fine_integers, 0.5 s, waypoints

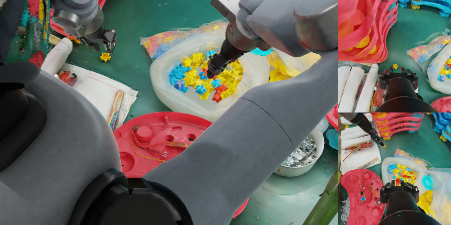R 543 6 101, 5 33 -94, 99 -17 -1, 23. L 490 286 45, 32 10 -94, 31 -95 0, 33. Camera -171 -357 1126, 46 31 -83, 56 -83 0
54265,613,10139,-22143,-18577,-3709,2343,49043,28578,4492,-30082,-4751,-5206,3275

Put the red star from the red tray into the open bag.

57295,925,8739,-22221,-18482,-3841,1902,49026,28560,4493,-30082,-4757,-5211,3382
